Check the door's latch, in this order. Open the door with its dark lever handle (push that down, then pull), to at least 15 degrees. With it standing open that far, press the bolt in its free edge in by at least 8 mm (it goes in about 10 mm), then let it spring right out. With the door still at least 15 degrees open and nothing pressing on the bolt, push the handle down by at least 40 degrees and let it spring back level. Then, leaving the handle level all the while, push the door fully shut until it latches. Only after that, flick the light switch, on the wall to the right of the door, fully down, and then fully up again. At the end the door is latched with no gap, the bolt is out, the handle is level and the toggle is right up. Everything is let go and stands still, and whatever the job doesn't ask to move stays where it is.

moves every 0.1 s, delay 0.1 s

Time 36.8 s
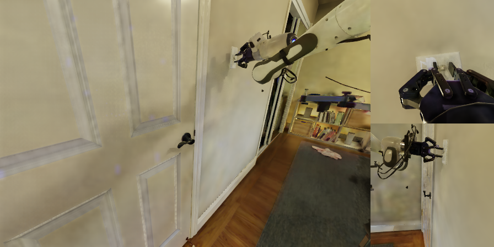C520 R582482493466509594493599488035e633469335

hold
hold
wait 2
R500495500501500501494
R500490499501500501494
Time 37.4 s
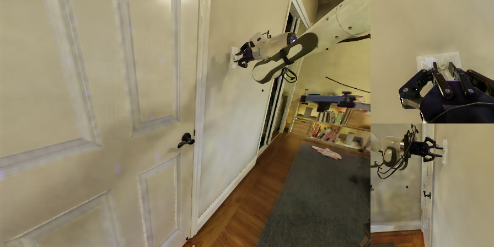C520 R582481493466509594493599488034e633469335

R501486499501500500489
R501483499501500500494
R501481500500500500489
R501475500501500501494
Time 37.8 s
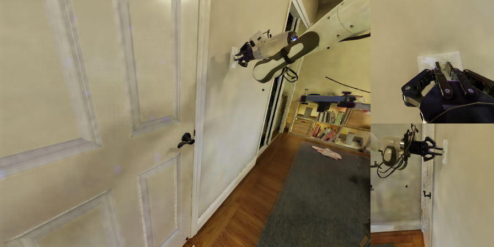C520 R582481493466510594493599487023e634468335

R501475500501501501495
R501476501
R502492498501501501517
R504503495502501501517
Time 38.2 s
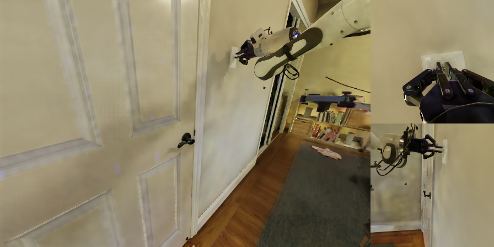C520 R582478492466510594493599487019e635466334

R509500480500500500536
R514499465498500500527
R516490451492500497540
R517482442486500494531
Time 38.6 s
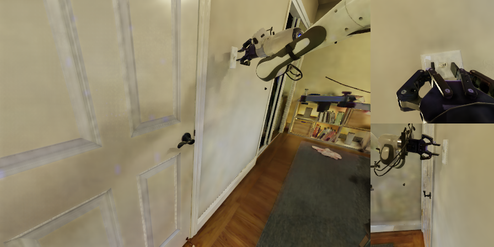C520 R583478488465510593493599487051e636462331

R517481444483500493533
R516484450483500493524
R514493465488501495514
R512502480492501497505
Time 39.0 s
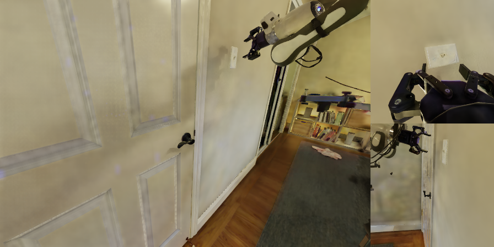C520 R585471474465524591499597474086e642448318

R509509492495501499500
R506511500497501500500
R507507505
R507503506
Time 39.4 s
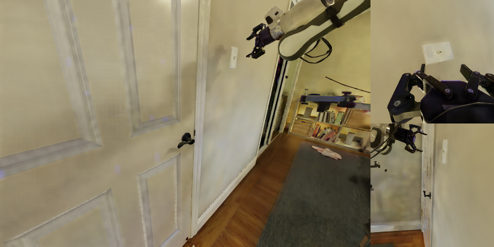C520 R586472469465529589501595470088e646444313

R506500506
R503499505
R501499504
R499498503
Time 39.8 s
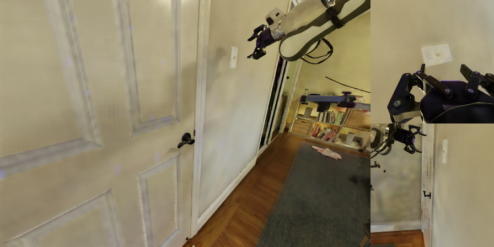C520 R588473470466529589500595469088e646444313

R499498503
R499498503
R498498503
R498498503
R498499503
R498500502
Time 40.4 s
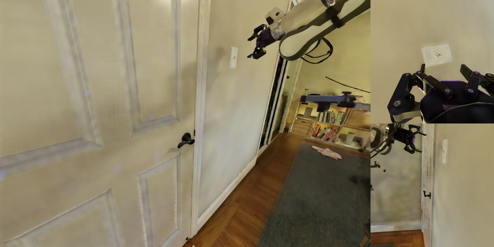C520 R588472470466529589500595469088e646444313

R498501502
R498501501
hold
hold
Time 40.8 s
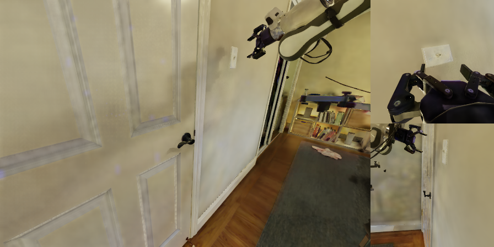C520 R588472471466529589500595469088e646444314

hold
hold
hold
hold
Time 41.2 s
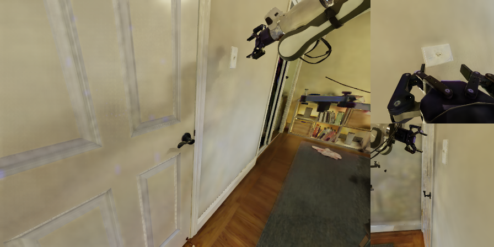C520 R587472471466529589500595469088e646444314

hold
hold
hold
hold
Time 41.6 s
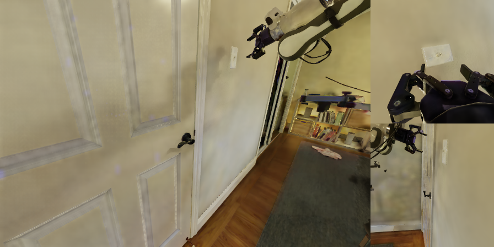C520 R588472471466529589500595469088e646444314

hold
hold
hold
hold
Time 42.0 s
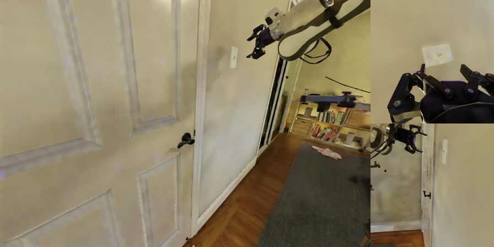C520 R588472471466529589500595469088e646444314

hold
hold
hold
hold
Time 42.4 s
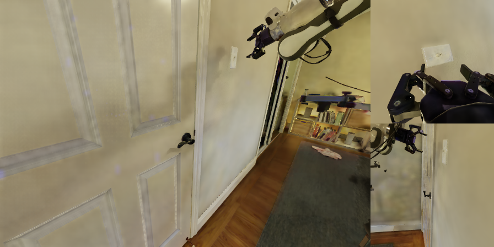C520 R588472471466529589500595469088e646444314

done
